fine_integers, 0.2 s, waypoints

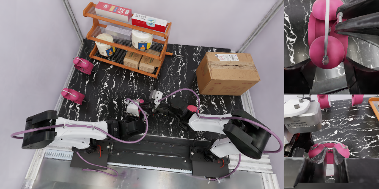R 196 63 150, 26 96 -12, 97 -25 3, 10. L 154 79 73, 77 -27 -57, -20 -96 19, 57. Camera -114 46 882, 45 2 -89, 7 -100 1
19584,6311,15032,-14869,-11809,-13489,959,15365,7876,7295,25725,-1373,12885,5720

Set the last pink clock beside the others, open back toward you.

19526,6234,14280,-15039,-11875,-13335,0,15318,7812,7300,25696,-1532,12909,1650
